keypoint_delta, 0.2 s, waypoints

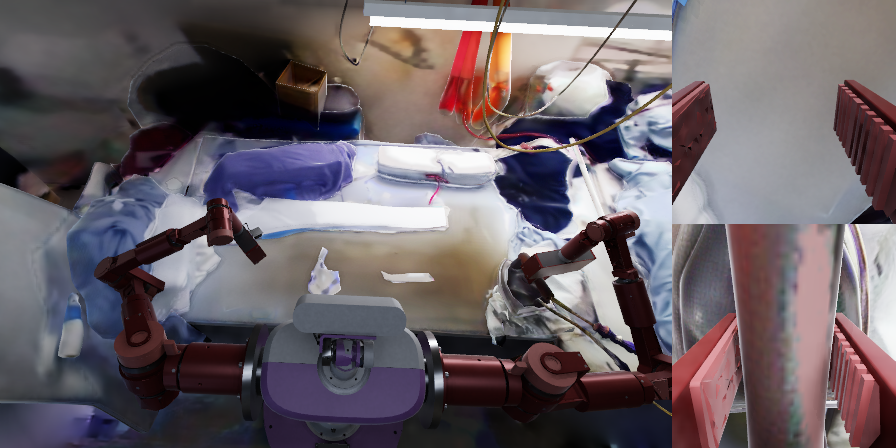R 638 1040 407, 0 100 -1, 98 0 18, 32. L -233 1050 496, 11 99 8, 63 -1 -77, 49. Camera 1179, 2 87 49, 100 -3 0

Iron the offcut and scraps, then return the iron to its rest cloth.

R500554499532499503470499491 L500500500503500496497500503
